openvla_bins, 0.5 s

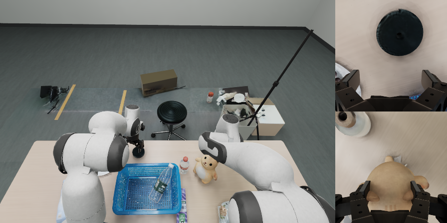R 264 253 1012, -3 68 73, 55 62 -56, 52. L -225 244 1152, -10 83 56, 94 26 -21, 85. Camera 1110, 2 -68 -73

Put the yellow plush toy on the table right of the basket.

128 133 134 128 128 128 91 139 133 137 128 128 128 254
